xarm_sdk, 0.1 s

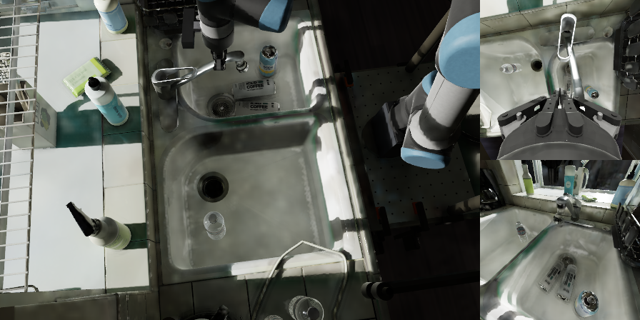R 576 -135 423, -1 2 -100, -14 -99 -2, 1. Camera 596 414 1309, -4 -30 -95, -99 13 0
arm.set_servo_cartesian([575.7, -135.2, 423.0, -178.9, 0.5, -8.0])
arm.set_gripper_position(14)

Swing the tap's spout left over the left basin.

arm.set_servo_cartesian([556.9, -231.5, 438.5, -179.9, -0.1, -1.2])
arm.set_gripper_position(1)
